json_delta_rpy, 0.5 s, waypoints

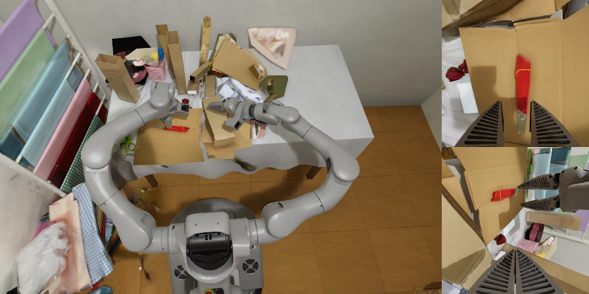R 598 -33 171, 51 73 -45, 8 49 87, 0. L 580 167 92, 24 10 -97, -96 19 -22, 48. Camera -147 -30 1165, 47 -3 -88, -8 -100 -1

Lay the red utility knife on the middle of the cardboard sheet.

{"right": {"position": {"x": 13.9, "y": 9.0, "z": -11.9}, "rotation": {"roll": -1.2, "pitch": -0.2, "yaw": -5.6}}, "left": {"position": {"x": -1.8, "y": -2.1, "z": -19.5}, "rotation": {"roll": 3.7, "pitch": 1.1, "yaw": -0.8}}}
